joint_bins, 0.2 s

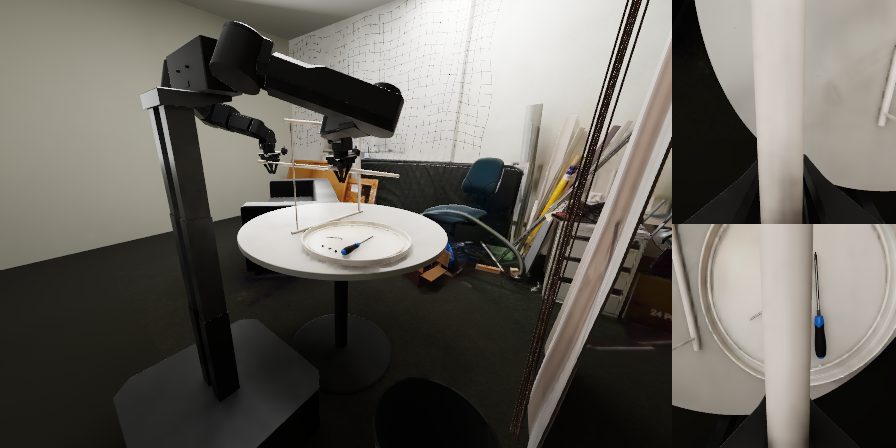R joints -63 45 86 -119 -84 -73 65, 371 -210 262, 10 1 -99, -1 -100 -1, 12. L joints 73 -54 -97 115 98 60 -54, 378 260 257, 9 0 -100, -2 -100 0, 26. Camera -384 -854 409, 71 63 -31, 67 -75 0

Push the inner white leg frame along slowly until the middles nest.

131 129 125 129 127 131 126 63 128 129 127 128 127 129 127 44
